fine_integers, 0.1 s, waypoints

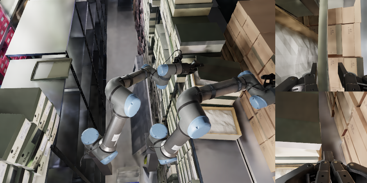R 163 -860 402, 63 -9 -77, -14 -99 0, 1. L 374 -561 406, 21 -96 -21, -3 -22 98, 37. Camera -521 -47 1449, 57 -4 -82, -8 -100 0
16310,-85992,40193,29083,-2080,10456,70,37430,-56090,40608,17814,1243,2074,3728

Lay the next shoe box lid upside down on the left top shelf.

14582,-85724,41130,29014,-2104,10465,0,37470,-55915,42133,17362,1343,1941,43
